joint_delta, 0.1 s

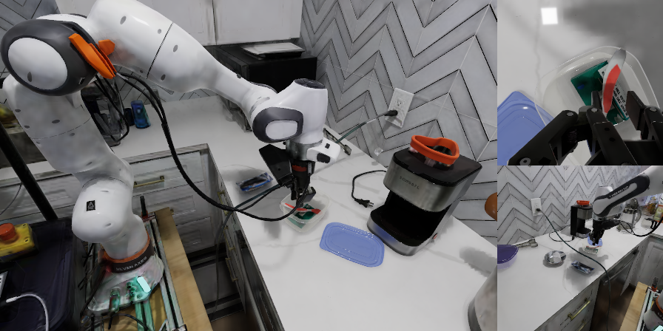R joints -11 -8 -6 -133 0 127 -7, 474 -145 79, 0 -1 -100, 18 98 -1, 32. Camera 116 -560 583, 36 74 -58, 89 -45 -2

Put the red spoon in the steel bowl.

R501527498489508534480499
